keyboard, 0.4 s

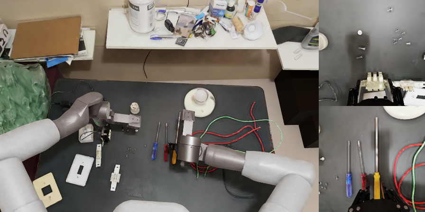R 73 1146 342, -12 95 30, 97 17 -15, 26. L -208 1152 410, 0 100 1, -6 1 -100, 62. Camera 1198, 0 91 42, 100 0 0

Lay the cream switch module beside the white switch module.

L> f19 s1
